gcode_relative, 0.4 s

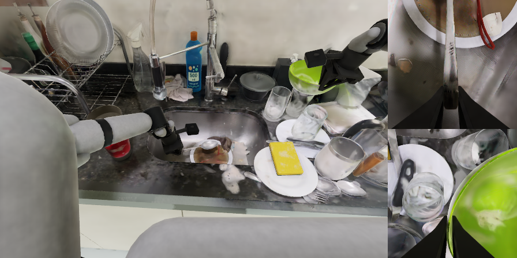R 561 -328 194, 21 13 -97, 98 -5 21, 5. L 523 129 -80, 9 -25 -96, -95 -31 -1, 15. Base. Camera 62 60 529, 69 1 -72, 0 -100 -1

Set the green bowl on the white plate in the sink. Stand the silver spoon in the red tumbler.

T1 G91 G1 X-10.7 Y14.4 Z5.1 A0.2 B0.3 C0.0 S0.0
T2 G91 G1 X-12.3 Y-2.4 Z17.1 A3.1 B-0.2 C-2.7 S0.0
